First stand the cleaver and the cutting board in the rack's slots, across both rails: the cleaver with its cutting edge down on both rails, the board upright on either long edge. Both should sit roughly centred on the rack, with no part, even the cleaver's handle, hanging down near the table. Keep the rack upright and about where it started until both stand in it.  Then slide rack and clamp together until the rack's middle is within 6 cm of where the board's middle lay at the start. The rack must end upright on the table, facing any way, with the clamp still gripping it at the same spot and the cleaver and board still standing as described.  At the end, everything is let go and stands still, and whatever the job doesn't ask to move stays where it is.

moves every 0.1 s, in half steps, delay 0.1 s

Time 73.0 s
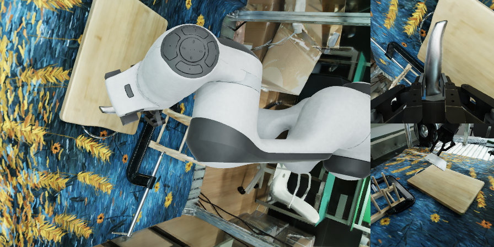C645 R620622191551572452498556583024e687526182

R636436335434458493490
R638438335432460491490
R637444339434460491490
R635448345434462491490
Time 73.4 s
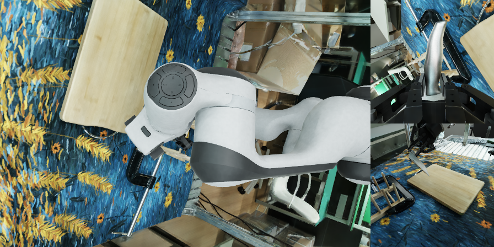C645 R637616170567550446487580558024e690521180

R626454355440466493490
R622456364442468491490
R610460378448472493490
R603464388452476494490
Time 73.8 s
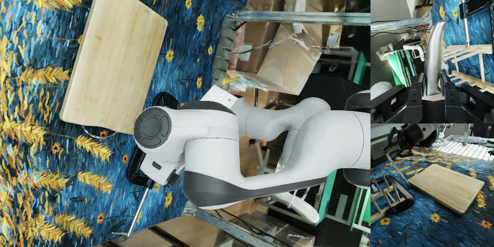C645 R652613151580530448484594530024e690519178

R592468402460480494490
R583470412464482495490
R571470427470486496490
R560472435476490496490
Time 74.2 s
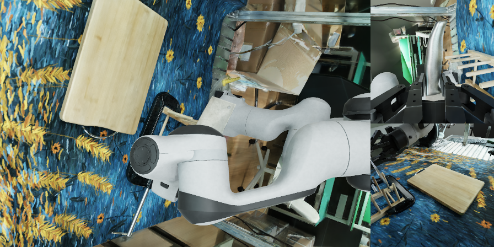C645 R663611140587518454485598510024e690519176

R548474449482494497490
R540476459486496498490
R531478467490498499490
R525478474492500498490
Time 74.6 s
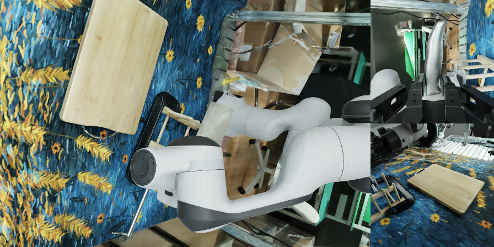C645 R666611136589515456486599504024e690519176

R523480475
R521480476
R521480476
R521480476
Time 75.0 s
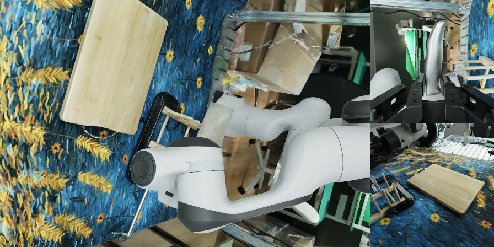C645 R666610136589514456486599503024e690518175

R518484480
R514486487
R508492494
R502496499
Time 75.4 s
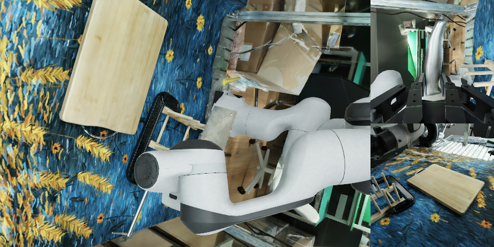C645 R669608133589512456487599502024e691517174

hold
R498506501
R498508501
R498508501
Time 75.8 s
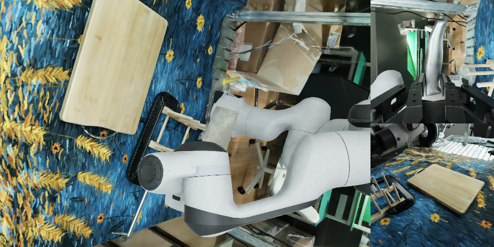C645 R669607133589513456487599502024e692516174

R496508501
R496508501
R496508501
R496506501
R498506499
R498504499
hold
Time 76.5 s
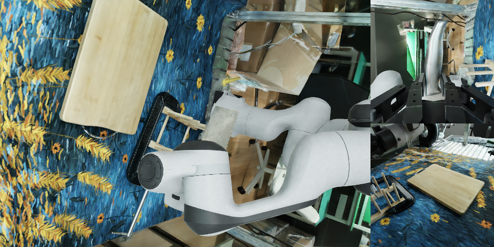C645 R669608133589513456486599502024e692516174

hold
hold
hold
hold
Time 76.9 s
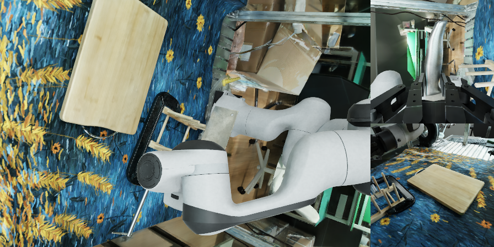C645 R669608133589513455487599502024e691517174

hold
R496510501
R496522501
R496552501
R496578501
R495598503
R497610505
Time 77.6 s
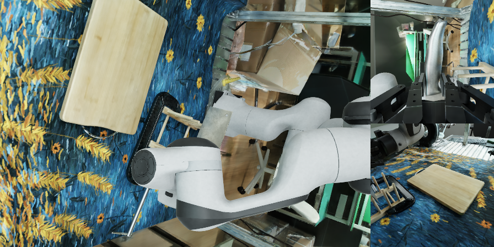C645 R668616132587513453486599502024e688521176

R498606508502494501490
R496600507502492501490
R496582507502492501490
R496568507502492501490
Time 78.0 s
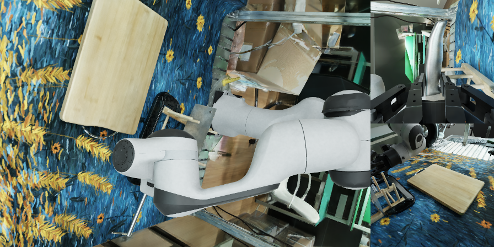C645 R668630132587513452487599502024e683529178

R497550510502492501490
R499538510501492502490
R499524510503490503490
R499516512503490503490
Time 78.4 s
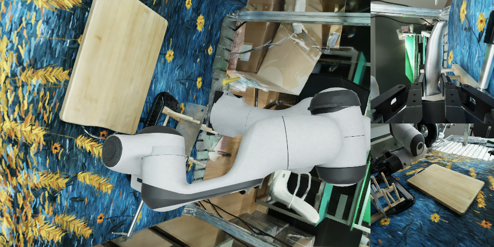C645 R668636132587511452488599501024e681534179

R501514513503490503490
R499514512503490503490
R499514512503490503490
R499514512503490503490
R501514513503492503490
R501512513501494502490
R501510511
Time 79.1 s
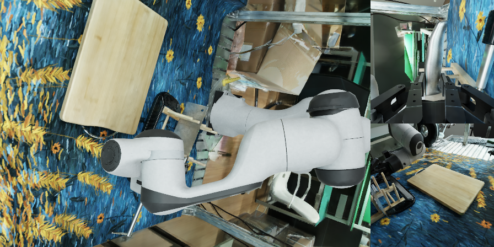C645 R668636132588513455487599502024e680534178

R499510510499500502521
R500510508499500502521
R500510506499500502521
R501506498500502500513
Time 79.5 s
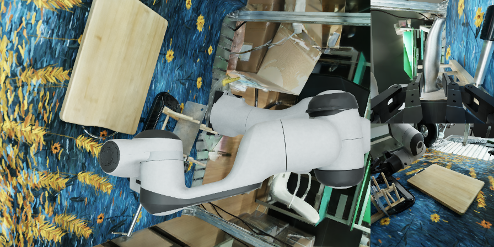C645 R668638134589514456486599502043e680535178

R502498492
R501494490
R501492490
R500492492
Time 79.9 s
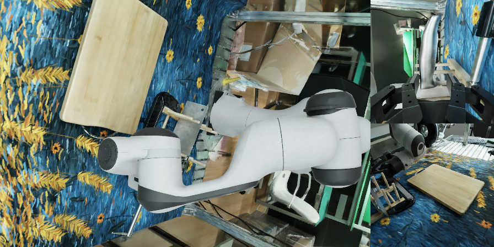C645 R668638134589513456486599502045e679536178

R500492492
R500492494
R502492494
R501492496
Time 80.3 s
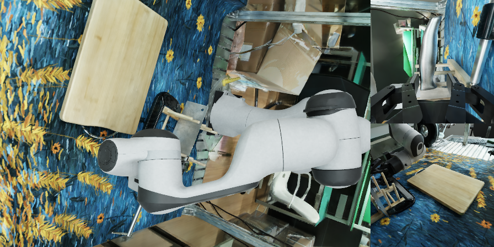C645 R668638133589513456486599502045e679536178

R491492502
R481492510
R454488525504506501500
R428484539508508502500
